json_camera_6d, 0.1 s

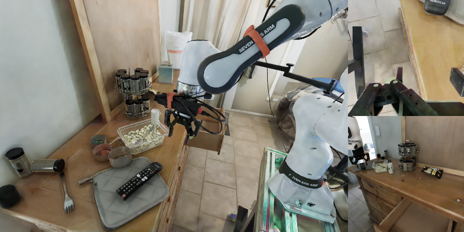R 18 86 643, -17 91 37, -87 -31 37, 68. Camera 505, 5 -85 -53
{"arm": {"position": [0.018, 0.086, 0.643], "rotation": [-0.456, 0.257, -0.852, -0.873, -0.315, 0.372], "gripper": 0.068}}

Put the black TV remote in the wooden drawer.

{"arm": {"position": [-0.019, 0.098, 0.619], "rotation": [-0.508, 0.249, -0.824, -0.845, -0.331, 0.421], "gripper": 0.068}}
